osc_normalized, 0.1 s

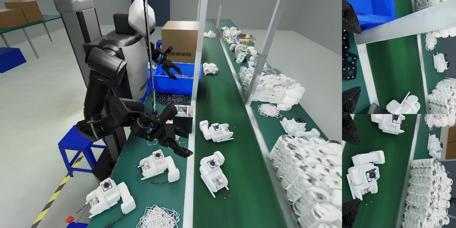R 373 -337 246, 78 21 -59, 28 -96 2, 92. L 262 348 236, 77 -20 -60, -24 -97 0, 92. Camera 347 -840 819, -10 78 -62, 99 13 0

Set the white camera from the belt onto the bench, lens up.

[0.000, 0.000, 0.000, 0.000, 0.000, 0.000, -1.00, 0.024, -0.018, -0.007, 0.000, 0.000, 0.000, -0.73]
